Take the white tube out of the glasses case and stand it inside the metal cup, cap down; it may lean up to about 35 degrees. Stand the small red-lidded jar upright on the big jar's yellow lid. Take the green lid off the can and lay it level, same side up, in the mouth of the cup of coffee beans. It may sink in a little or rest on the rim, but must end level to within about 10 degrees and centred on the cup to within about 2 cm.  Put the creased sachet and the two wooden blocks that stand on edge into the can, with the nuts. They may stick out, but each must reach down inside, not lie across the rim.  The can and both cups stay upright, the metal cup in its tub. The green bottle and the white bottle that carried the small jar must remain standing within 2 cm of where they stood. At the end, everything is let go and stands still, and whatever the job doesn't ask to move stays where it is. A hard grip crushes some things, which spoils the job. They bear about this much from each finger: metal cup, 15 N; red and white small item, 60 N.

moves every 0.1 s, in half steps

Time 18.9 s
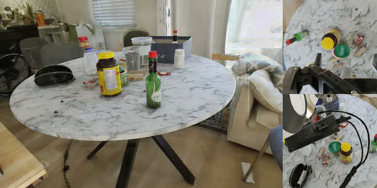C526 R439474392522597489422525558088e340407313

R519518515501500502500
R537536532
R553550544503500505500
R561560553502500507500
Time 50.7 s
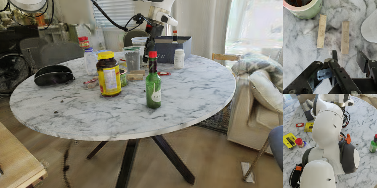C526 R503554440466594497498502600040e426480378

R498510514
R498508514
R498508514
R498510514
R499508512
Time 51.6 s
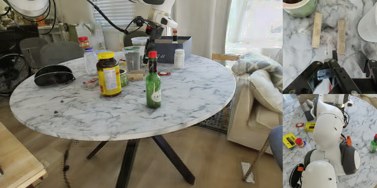C526 R503556442467594499498500600040e427484378

R497494497
R495496495
R495498497
R497500497
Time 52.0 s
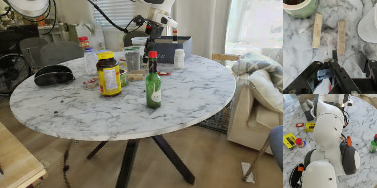C526 R503555442466594499498500600040e427484378

hold
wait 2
R495524497
R492542498
R492546498
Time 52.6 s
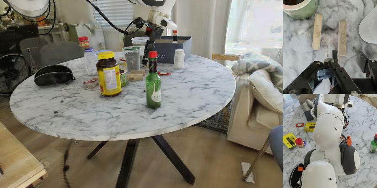C526 R502559442465594499499500600040e427484378

R494546500e487466519
R492534498e488468515
R494524499
R497520497e491472510
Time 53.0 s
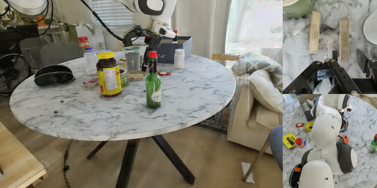C526 R501566442465594499500501600040e425483380

R497514497
R498508500
R498508500e494478507
R498508501
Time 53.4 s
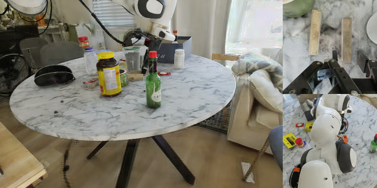C526 R501568442465594499501502600040e425482380

R496512501
R495510503
R497506503e495482505
R497500503e497484503
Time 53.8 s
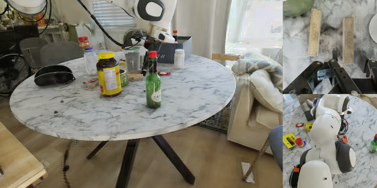C526 R500571441465594498501502600040e425482381

R499496504
R499494504e497484503
R500494502
R500494502
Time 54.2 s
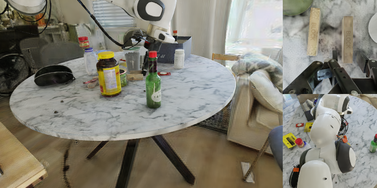C526 R500570442466594499500501600040e425481381

R498496501e498486501
R495500497e498492501
R496504493
R498506491e500504498
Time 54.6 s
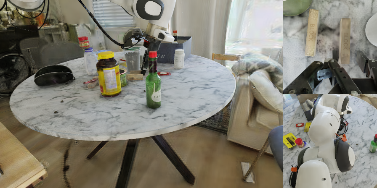C526 R500570443466594500498499600040e424479381

R502504492e502510499
R503502495e503512497
R505500497
R504500499e505514497
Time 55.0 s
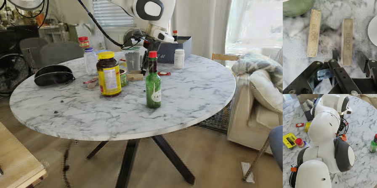C526 R500570442466594499498500600040e424478381

hold
hold
hold
R504500501500500500460
R504500501500500500460
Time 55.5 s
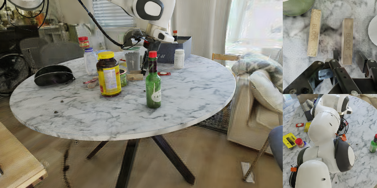C526 R500570442466594499498500600033e424478381

R502500500500500500463
R500502498500502502472
R500504498498502501482
R500504498498502501486
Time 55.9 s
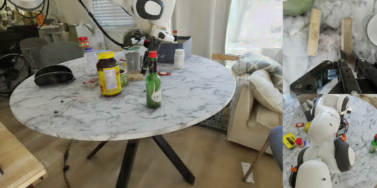C526 R500569442466594499498500600015e424478381

R500504498498502501486
R500504500500502500486
R500504500
R498504500
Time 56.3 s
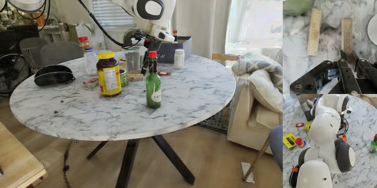C526 R500569442466594499498501600015e424480381

R498504500
R498504500e500500500
R500494500e500500498
R502482500e503498497
R506464500e503494495
R508444502e506494491
R512424495501502494490
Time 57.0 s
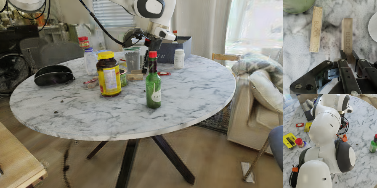C526 R502567441467594498499501600015e424478381

R507422487502502492490
R507406471500506484490
R489398462500508475490
R473410462499506479490
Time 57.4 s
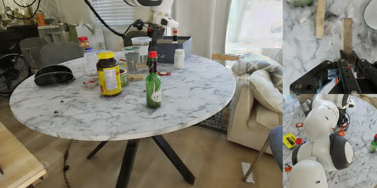C526 R508557439478598500503501600015e420465382

R445398449498506475490
R417400437500508469490
R398398431499510463490
R385434433499508479490
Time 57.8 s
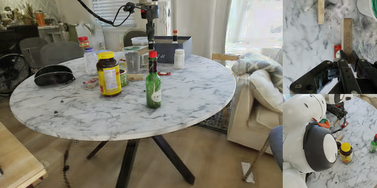C526 R509537439501600501506499600015e406442384

R377492425496508499490
R375510416496508493490
R384478429496510476490
R387462448498508475490
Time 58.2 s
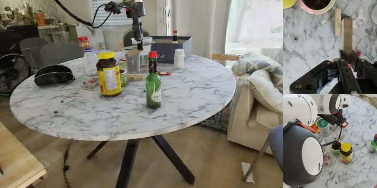C526 R499538429508600496511503599015e395429381

R382460468503504482490
R397474474506502491490e437420422
R420486473506502493490e458440431
R439492474505500495490
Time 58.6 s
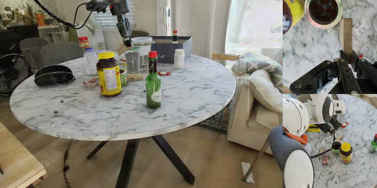C526 R487534426518598494515503599015e384418374

R447492482
R450492487505498497490
R453490490
R453490490503500497490
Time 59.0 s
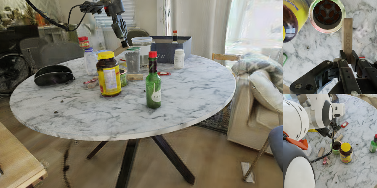C526 R484534424520598495516502599015e382416371

R459490492
R465490493
R470490494
R474490495
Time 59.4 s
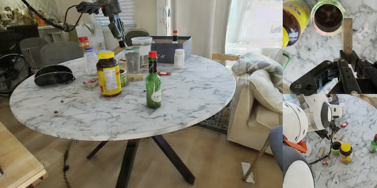C526 R482533424521598494517502599015e380415369

R476492496
R478492496
R480492497
R486494497
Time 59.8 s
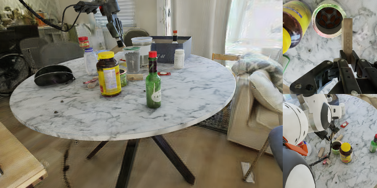C526 R480533424521598495516502599015e380414368

R492496498
hold
hold
R504502501
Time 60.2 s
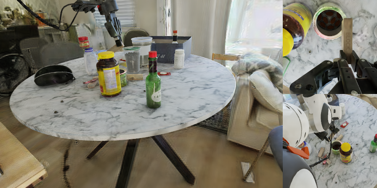C526 R479532423520598496515500599015e379412366

R504502501
R504502501
R504502501
R504502501
R504502501
R504502501
R504502501
R501504494498500483490
R497506487496500468490
R488512482494500457490
R474516481495500455490
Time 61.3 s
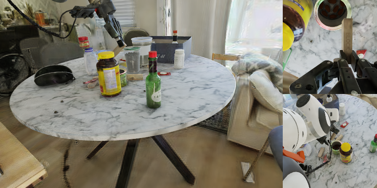C526 R481533422538592492515502599015e376412367

R470514482497498456490
R471512482499500456490
R477512484499500456490
R486514484495500453490
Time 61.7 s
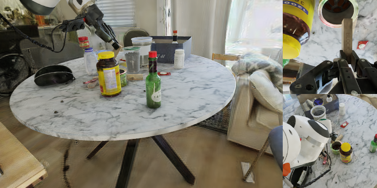C526 R477534419559581491514500599015e367412370

R495514488494502451490
R502512492491502446490e359606648
R511510497490502442490e341646662
R516508496489500439490
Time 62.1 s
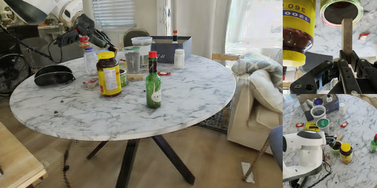C526 R474536418573568490515499599015e353420382

R517514496489500454490
R517522496491500469490
R517520496494500482490
R517520496498500491490
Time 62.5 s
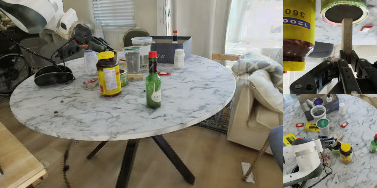C526 R474540417584552488515500599015e337439397

R512526501
R507534504
R503546505
R503550505
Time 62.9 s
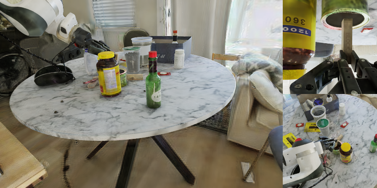C526 R473543417585551488514499599015e335445400

R505550505
R509538504
R511534505
R512532503
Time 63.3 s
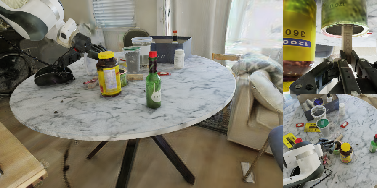C526 R473547418586550488514500599015e333449402

R510534502
R510536502
R510536502
R509534504
